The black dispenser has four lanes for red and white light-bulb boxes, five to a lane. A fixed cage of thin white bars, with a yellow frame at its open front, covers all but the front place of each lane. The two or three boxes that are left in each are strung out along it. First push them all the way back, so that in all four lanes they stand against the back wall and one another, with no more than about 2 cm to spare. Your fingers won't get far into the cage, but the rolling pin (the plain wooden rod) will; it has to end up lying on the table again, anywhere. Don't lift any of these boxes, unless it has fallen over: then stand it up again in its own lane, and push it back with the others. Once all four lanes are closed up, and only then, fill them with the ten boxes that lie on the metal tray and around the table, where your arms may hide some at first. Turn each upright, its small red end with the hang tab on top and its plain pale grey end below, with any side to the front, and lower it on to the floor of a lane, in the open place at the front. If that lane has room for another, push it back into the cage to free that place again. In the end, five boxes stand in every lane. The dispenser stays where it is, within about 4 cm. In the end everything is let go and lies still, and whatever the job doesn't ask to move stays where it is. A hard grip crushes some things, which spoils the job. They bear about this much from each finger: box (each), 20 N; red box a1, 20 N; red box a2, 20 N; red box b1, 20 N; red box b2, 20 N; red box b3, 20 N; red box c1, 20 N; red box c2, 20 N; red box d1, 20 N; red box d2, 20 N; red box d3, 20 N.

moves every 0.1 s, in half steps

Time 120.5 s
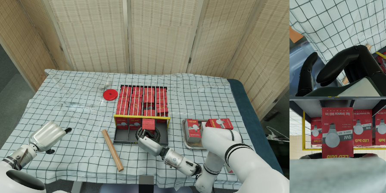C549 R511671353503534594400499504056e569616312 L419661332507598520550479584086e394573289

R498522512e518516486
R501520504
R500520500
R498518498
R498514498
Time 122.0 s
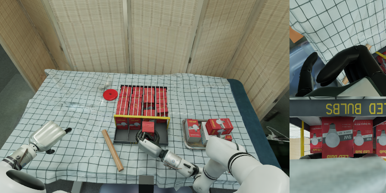C549 R511678355503534594400499503056e573623305 L419661332507598520550479584086e394573289

R500500500500500500507
hold
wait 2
R498492471500500500509
R498484443500500500509
R498488453498500502506
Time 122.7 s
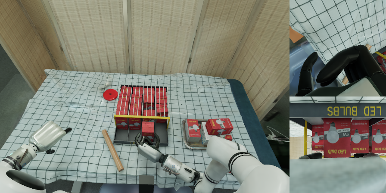C549 R511676348503533594400500503065e574622306 L419661332507598520550479584086e394573289

R500500468488500502488
R503508466479498503494e528488504
R501536482471498502488e524494501
R503562506470500500488
R502554514478502497488
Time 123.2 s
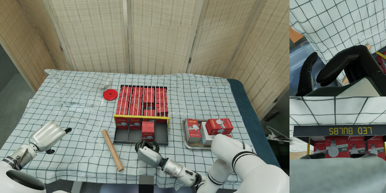C549 R511685344502553585400499503050e576621306 L419661332507598520550479584086e394573289

R500548526478502497488
R499550538472500500488
R504528561484500498488
R504506571499500496490e503490508
R504498547504500499495e508496501
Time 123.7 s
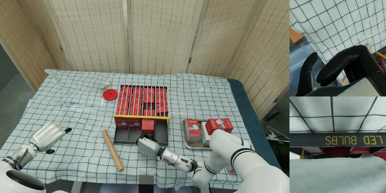C549 R510692355502565576400499504027e575619309 L419661332507598520550479584086e394573289

R507498539
R503500539
R500498540
R500500532
R499500522
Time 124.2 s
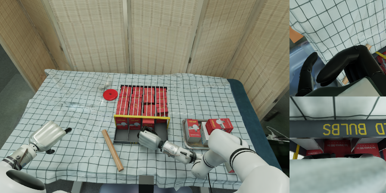C549 R511692364502564577400499504026e574619309 L419661332507598520550479584086e394573289

R499500518
R498500516
R498500516
R500500514
R500500514
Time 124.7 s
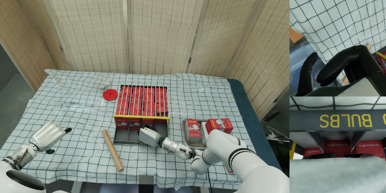C549 R511692368502564577400499504026e573619309 L419661332507598520550479584086e394573289

R500500512
R499500508e506502497
R501500506
R505500505
R505500505
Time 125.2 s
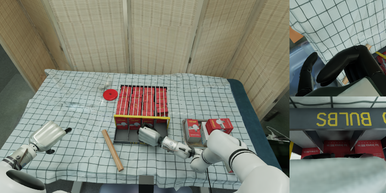C549 R511692368502564577400499503026e573620308 L419661332507598520550479584086e394573289

R505500505
R503498505
R503498505
R503500505
R503500505
R501500504
R500500500
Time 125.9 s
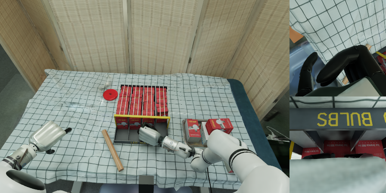C549 R511692369502564577400500503026e574619308 L419661332507598520550479584086e394573289

hold
R510476471497508504500
R518454440497514510500
R530440444491522519512
R545438466489532521512
R559438482490536517514
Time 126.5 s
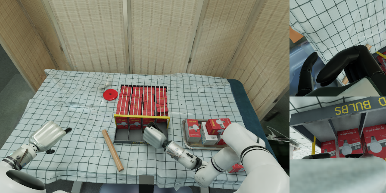C549 R520680360512567574403492523032e585614309 L419661332507598520550479584086e394573289

R563442483490536515511
R562450486490534511516
R560458492489532509513
R545470494491524507508
R547470498493524507512
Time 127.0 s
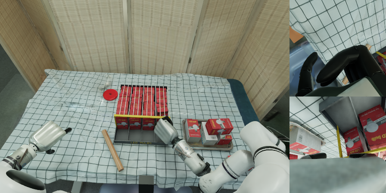C549 R536670359527573562414489550049e595610307 L419661332507598520550479584086e394573289

R555470500491526507512
R546472500493522505507
R548474503493524505512
R556474504493528507512e526492485
R548476505495524505507
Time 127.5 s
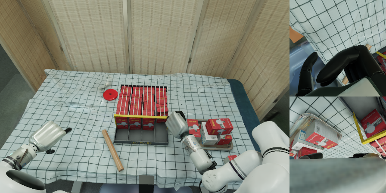C549 R550664360538578550429491569063e601607304 L419661332507598520550479584086e394573289

R550480507493524505512
R557480510491528505512
R549482509495524505508
R547486509497524506512
R557488510495530505512
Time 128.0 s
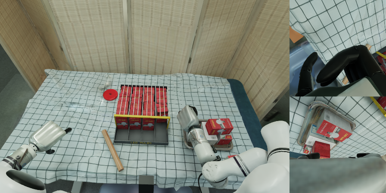C549 R564662362545582535447494585077e604604303 L419661332507598520550479584086e394573289

R543488508495524503507
R543492508495524505507
R553496509495530507507
R541494508499522504505
R533500507500522502500
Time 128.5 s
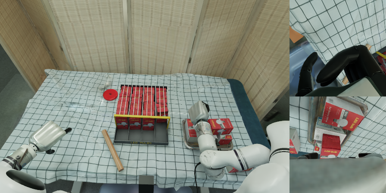C549 R577661364549585520468496595083e605604302 L419661332507598520550479584086e394573289

R536508505497524504500
R534508505497522504500
R518502504499512504500
R512504502500512502500
R512508502500512502500
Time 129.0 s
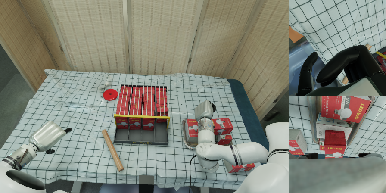C549 R584663364550586510483498599083e604606302 L419661332507598520550479584086e394573289

R512508502500512502500
R508506503500510502500
R506506503500508502500
R506504503500506502500
R508504501500506502500
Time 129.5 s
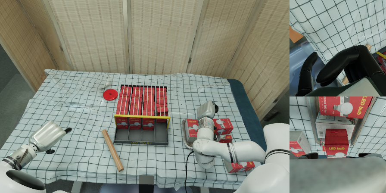C549 R588665365550586504492500600083e602607303 L419661332507598520550479584086e394573289

R506504503500506502500
hold
R494500501
R492498501
R494498503
R494498503
R494498503
